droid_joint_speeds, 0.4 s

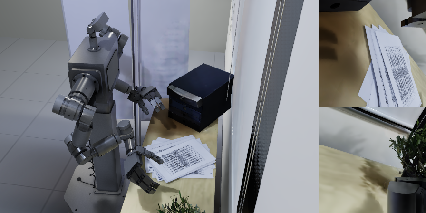R joints -112 104 -141 103 52 116 129, 356 -431 220, 93 0 -38, 11 96 27, 124, tips -60 -28 152, -103 -170 146, -78 -190 142, -6 -90 64. L joints -60 -81 -96 88 -133 -87 -33, 280 175 153, 32 -39 -86, 70 -51 49, 129, tips -62 47 147, -95 192 126, -74 219 119, -11 105 33. Camera 491 -1561 1374, -8 82 -56, 99 10 0

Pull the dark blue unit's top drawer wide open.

[0.00, 0.00, 0.00, 0.00, 0.00, 0.00, 0.00, 0.00, 0.000, 0.000, 0.000, 0.000, 0.000, 0.000, 0.000, 0.000, 0.000, 0.000, 0.000, 0.000, 0.25, -0.56, 0.42, 0.15, 0.96, 0.94, -0.24, 0.00, 0.000, 0.000, 0.000, 0.000, 0.000, 0.000, 0.000, 0.000, 0.000, 0.000, 0.000, 0.000]
